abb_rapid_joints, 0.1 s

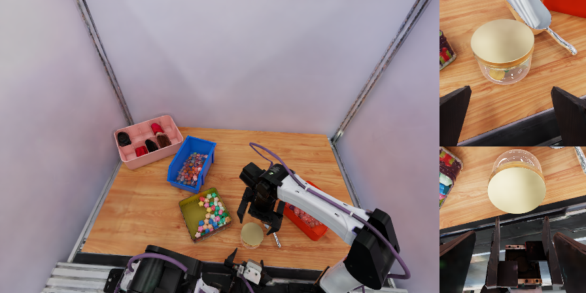R joints 44 95 79 -73 -1 65, 180 -86 137, 1 2 -100, -34 -94 -2, 91. L joints -100 118 43 44 -80 -28, 96 -71 55, 94 -33 -10, -34 -94 -3, 91. Camera -92 31 849, 66 3 -75, 7 -100 2
T_ROB_R: MoveAbsJ [44.1,94.8,78.6,-72.9,-0.7,64.5], vmax, fine, tool0;
T_ROB_R: g_MoveTo 91.0;
T_ROB_L: MoveAbsJ [-100.5,117.7,42.9,44.2,-79.5,-27.8], vmax, fine, tool0;
T_ROB_L: g_MoveTo 90.6;

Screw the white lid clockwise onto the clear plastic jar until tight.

T_ROB_R: MoveAbsJ [44.1,94.6,78.2,-72.8,-0.3,64.6], vmax, fine, tool0;
T_ROB_R: g_MoveTo 91.2;
T_ROB_L: MoveAbsJ [-101.0,117.0,43.8,38.1,-82.6,-32.4], vmax, fine, tool0;
T_ROB_L: g_MoveTo 91.2;
